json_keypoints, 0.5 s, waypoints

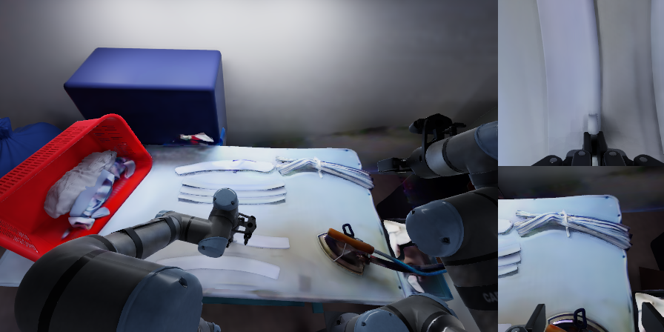R 373 -376 424, 48 -1 -88, -1 -100 0, 88. L 322 106 19, 0 0 -100, -98 22 0, 8. Camera -47 31 953, 62 1 -78, 3 -100 1
{"right": {"points": [315.7, -375.0, 529.1, 374.2, -321.8, 424.1, 372.6, -429.4, 423.8]}, "left": {"points": [322.3, 106.3, 139.4, 308.4, 109.6, 19.4, 336.1, 103.3, 19.4]}}

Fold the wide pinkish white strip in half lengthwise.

{"left": {"points": [345.6, 103.0, 147.6, 312.9, 108.8, 31.9, 332.3, 105.5, 28.0]}}
